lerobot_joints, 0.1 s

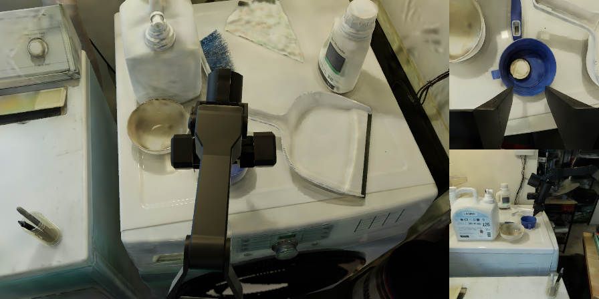R joints 11 137 128 -64 1 -5, 527 104 97, 31 5 -95, 27 -96 4, 43. Camera 160 6 784, 49 13 -86, 26 -97 0
{"j1.pos": 11.4, "j2.pos": 136.5, "j3.pos": 128.5, "j4.pos": -63.7, "j5.pos": 0.6, "j6.pos": -4.9, "grip.pos": 50}

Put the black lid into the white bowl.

{"j1.pos": 10.4, "j2.pos": 137.5, "j3.pos": 129.5, "j4.pos": -63.5, "j5.pos": 0.5, "j6.pos": -5.5, "grip.pos": 52}
